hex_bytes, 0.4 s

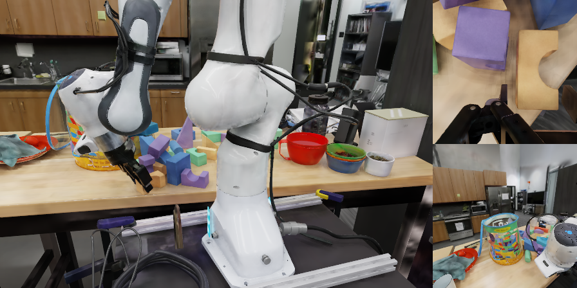R -207 397 685, 29 91 29, 71 0 -71, 61. Camera 421, 0 37 93, 100 0 0

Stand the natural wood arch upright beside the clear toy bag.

8027FC7FF800800800F9D
